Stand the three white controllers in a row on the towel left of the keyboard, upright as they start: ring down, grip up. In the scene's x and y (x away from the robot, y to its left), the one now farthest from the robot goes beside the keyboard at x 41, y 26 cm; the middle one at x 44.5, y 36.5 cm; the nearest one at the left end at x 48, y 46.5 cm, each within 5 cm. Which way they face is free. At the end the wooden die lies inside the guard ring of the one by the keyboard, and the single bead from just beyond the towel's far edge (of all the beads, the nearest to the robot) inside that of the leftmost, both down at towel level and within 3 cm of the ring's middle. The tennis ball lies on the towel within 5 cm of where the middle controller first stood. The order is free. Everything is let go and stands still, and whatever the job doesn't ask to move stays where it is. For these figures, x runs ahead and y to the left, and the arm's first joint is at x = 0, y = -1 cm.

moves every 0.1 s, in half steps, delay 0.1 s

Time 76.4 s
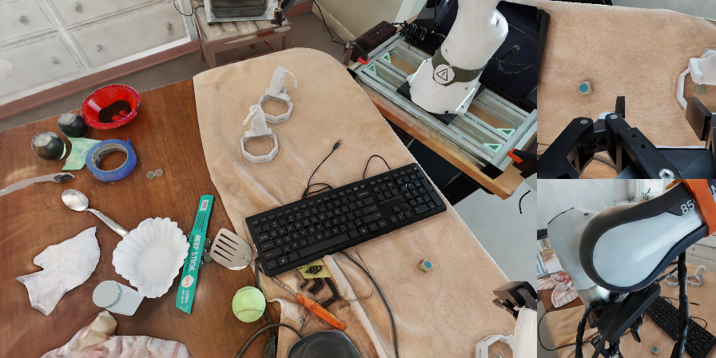C562 R593621254524593527550512414058e604515344

R457484620492482504500
R457484620492482504500
R455484618492482504500
R455484616492482506500
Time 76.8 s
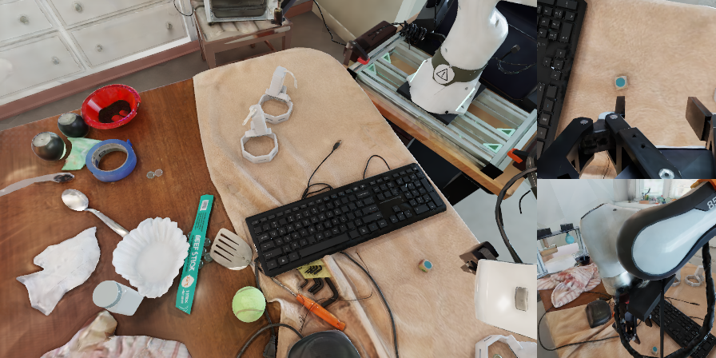C562 R585621267520594527555511417058e605508353

R457484616490482506500
R457486614490482506500
R459486614490480504500
R459486614492480504500
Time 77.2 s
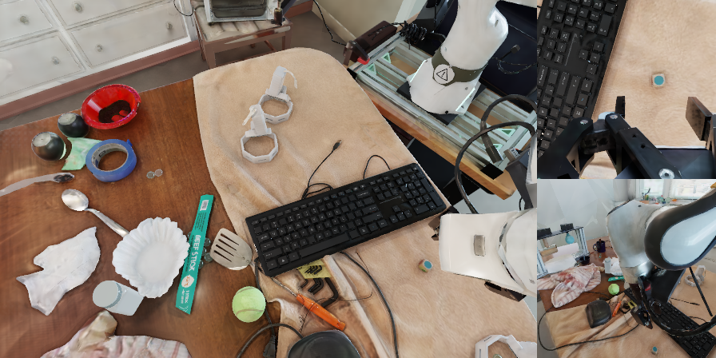C562 R577621280516595525560511421058e606502362

R459486612492480506500
R459486610492482506500
R459486610490482506500
R459486610490482504500
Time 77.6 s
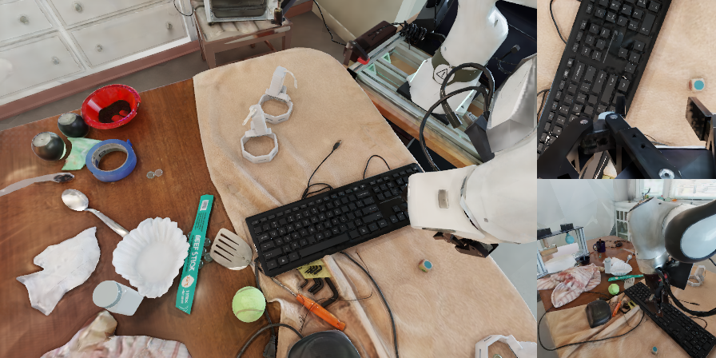C562 R569621293512596524565511425058e608498370

R459488610490482504500
R459488608490480506500
R459488606490480506500
R461488604492480506500
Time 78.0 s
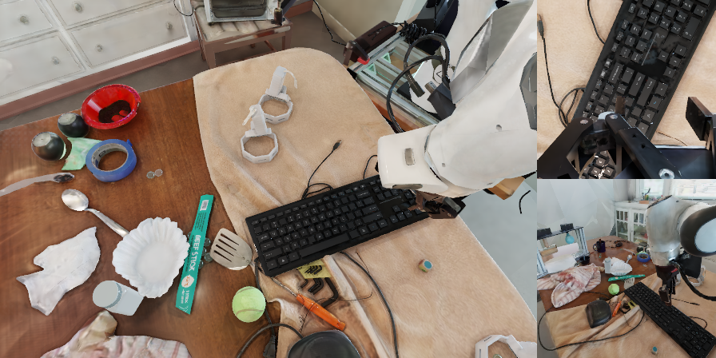C562 R560621306508597522570510429058e609495378

R463488604492482506500
R463488604490482506500
R463490602490480506500
R463490604490480506500
